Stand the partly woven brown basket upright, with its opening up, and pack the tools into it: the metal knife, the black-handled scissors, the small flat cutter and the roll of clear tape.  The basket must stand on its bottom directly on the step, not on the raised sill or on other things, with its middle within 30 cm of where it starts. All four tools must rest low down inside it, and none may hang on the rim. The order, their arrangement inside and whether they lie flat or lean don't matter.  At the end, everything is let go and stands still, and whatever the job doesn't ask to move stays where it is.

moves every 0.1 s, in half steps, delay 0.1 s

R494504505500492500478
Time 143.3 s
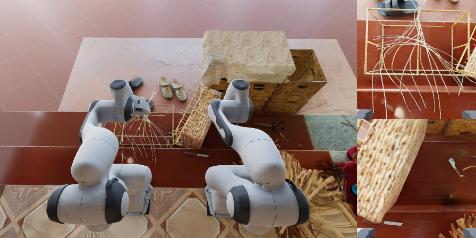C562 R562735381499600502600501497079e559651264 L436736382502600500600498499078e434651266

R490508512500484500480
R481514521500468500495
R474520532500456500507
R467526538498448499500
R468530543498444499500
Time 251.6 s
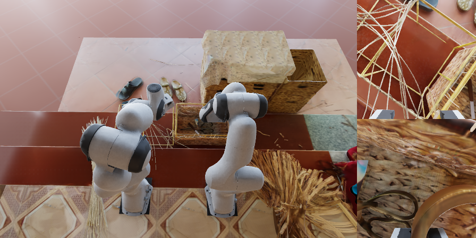C562 R563820421500600498596501526013e561674360 L468765399500600500583500556039e449645306

R490550512506498500490
R490542512506498500490
R490534512506498500490 L503502503
R491528510506500500490
R491522510506500500490
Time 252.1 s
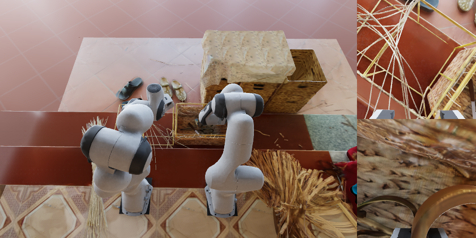C562 R562829421500600498596501527013e561682366 L468765398500600500583500555039e450645304

R491520508506498500490
R491518508506498500490
R491518508506498500490
R491514508506498500490
R491508508506498500490
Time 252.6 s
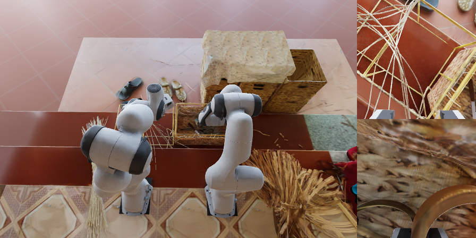C562 R562833421499600497596501526013e561685368 L468765398500600500583500555039e450645304

R491502508508498500490
R491498508508498500490
R492496506506498500490
R491496503506498500490
R491498501
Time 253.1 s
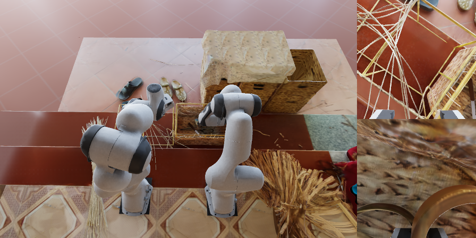C562 R562834422500600499596501527013e561686368 L468765398500600499583500555039e449645305

R494498500
R497500497
R499498496
R499498496
R501498496
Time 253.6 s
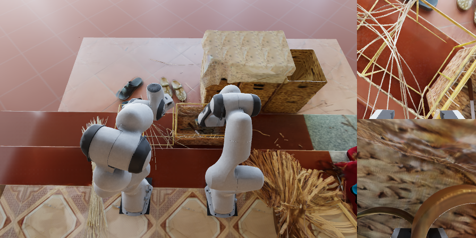C562 R561834423500600501596500527013e561686368 L469765399501600499583500555039e449645305

hold
hold
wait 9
R500498500500500500525
R501498498500500500525
R501498498500500500522
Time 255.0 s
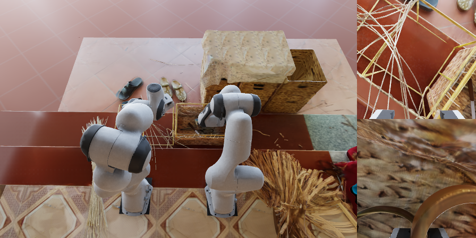C562 R561834423500600501596500527025e561686368 L468765399500600499583500555039e449645305

hold
hold
hold
hold
R500472500
R500444500
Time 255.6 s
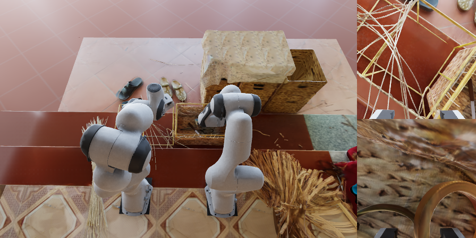C562 R561833422500600501596500527038e561683367 L468765399500600499583500555039e449645305

R500400500
R499364498
R499340491
R498328487
R497326482
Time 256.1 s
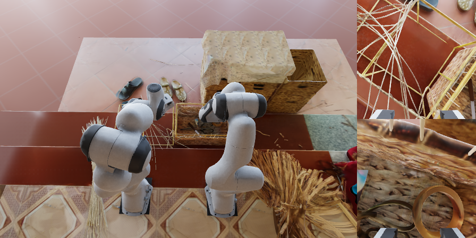C562 R562813425500600503596499527038e561671357 L468765399500600499583500555039e449645305

R495330482
R495334482
R493336481
R493386483
R493434483
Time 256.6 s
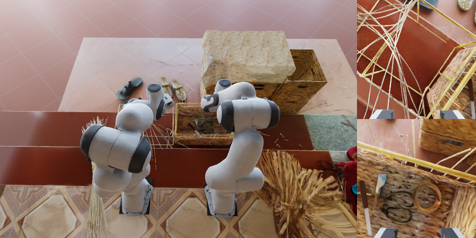C562 R562782424501600503596499527038e560655338 L468765399500600499583500555039e449645305

R492478485
R491502489495498503500
R490508493495498503500
R490506499495498503500
R491504501
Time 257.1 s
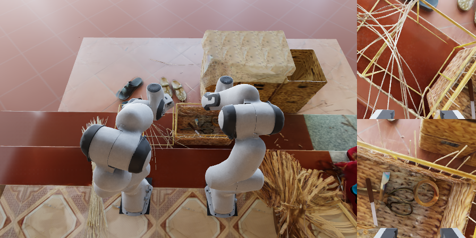C562 R562779422501600502596499527038e560652332 L468765399500600500583500555039e449645305

R494502505
R498502508
R500502508
R500502508
R500502506
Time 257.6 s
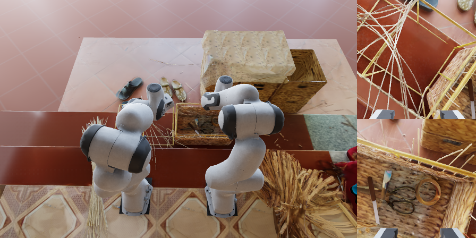C562 R561779422500600501596500527038e560652333 L468765399500600500583500555039e449645305

R499502504
hold
hold
hold
hold
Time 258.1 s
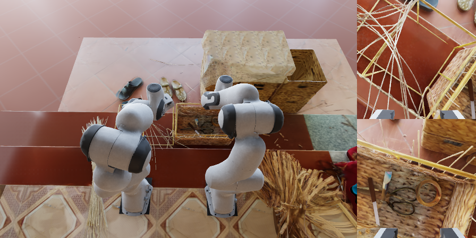C562 R561780423500600500596500527038e560652333 L468765399500600500583500555039e449645305

hold
hold
hold
hold
hold
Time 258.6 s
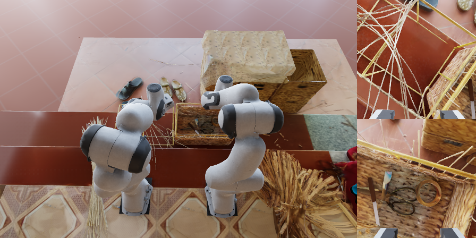C562 R561780423500600500596500527038e560652333 L468765399500600500583500555039e449645305

hold
hold
hold
hold
hold
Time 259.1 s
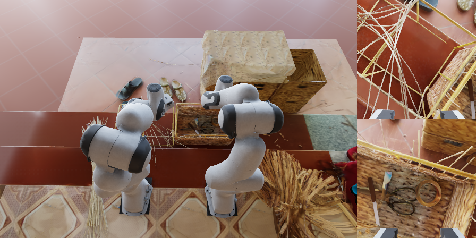C562 R561780423500600500596500527038e560652333 L468765399500600500583500555039e449645305

done
